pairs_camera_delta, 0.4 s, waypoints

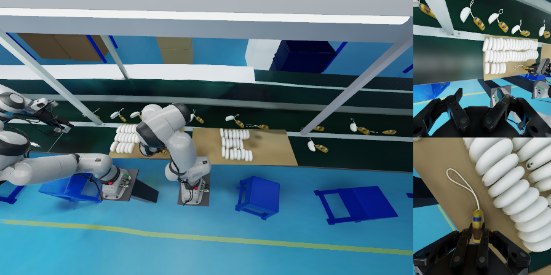R -379 107 1165, -1 52 85, 53 -72 45, 26. L -954 -66 948, 31 50 81, 95 -11 -29, 90. Camera 1084, 0 -51 -86

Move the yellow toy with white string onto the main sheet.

R: position x=+1 y=-1 z=-2 rotation rx=+0.3 ry=+0.0 rz=-0.3 grip=-26 | L: position x=+0 y=+0 z=+0
